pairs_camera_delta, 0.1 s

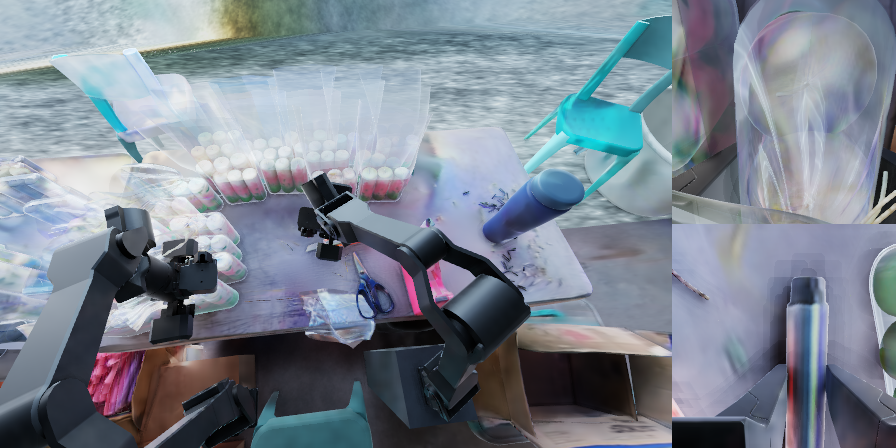R -12 -7 694, -10 -3 99, 16 -99 -1, 14. L -295 148 535, -1 44 90, 17 88 -44, 49. Camera 635, 0 -45 -89

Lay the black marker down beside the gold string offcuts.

R: position x=+1 y=+1 z=+0 rotation rx=-0.4 ry=+0.1 rz=-0.1 grip=-9 | L: position x=+1 y=-3 z=-7 rotation rx=-0.3 ry=+0.0 rz=-0.1 grip=-1
